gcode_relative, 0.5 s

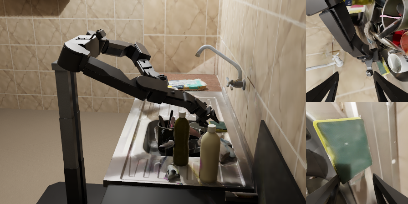R 718 -48 37, 70 11 -70, 71 -23 67, 55. L 451 62 198, 59 -79 -17, -3 19 -98, 58. Camera 536 -1773 789, -8 94 -34, 100 9 0

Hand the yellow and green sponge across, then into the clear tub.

T1 G91 G1 X-7.5 Y-0.1 Z-4.5 A0.1 B-0.1 C-0.1 S54.9
T2 G91 G1 X0.0 Y0.0 Z0.0 A0.0 B0.0 C0.0 S59.5
